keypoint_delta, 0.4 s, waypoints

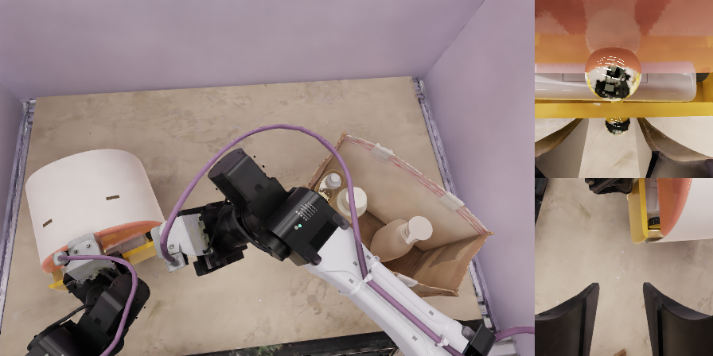R -81 591 103, -74 65 -17, -36 -17 92, 46. L -263 714 64, -33 62 72, 90 -2 43, 45. Camera 852, 5 93 35, 100 -5 0

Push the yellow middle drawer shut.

R500500500 L491501525502486512493484511
